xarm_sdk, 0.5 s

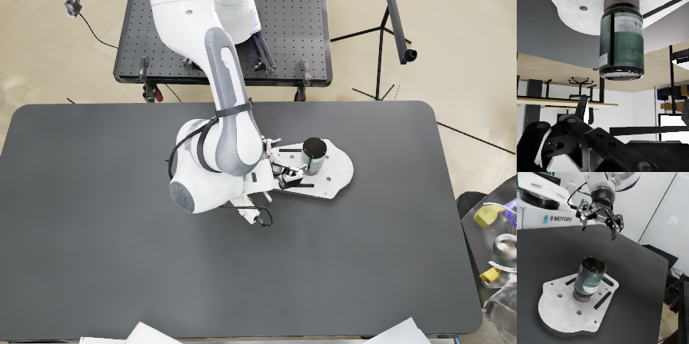R 515 166 184, -55 67 -50, -77 -64 -2, 88. Camera 1031 79 1109, -45 0 -89, 0 100 0
arm.set_servo_cartesian([514.8, 165.8, 184.4, -178.2, 60.0, -48.5])
arm.set_gripper_position(850)

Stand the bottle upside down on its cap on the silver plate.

arm.set_servo_cartesian([518.8, 165.0, 183.2, -179.7, 60.0, -49.9])
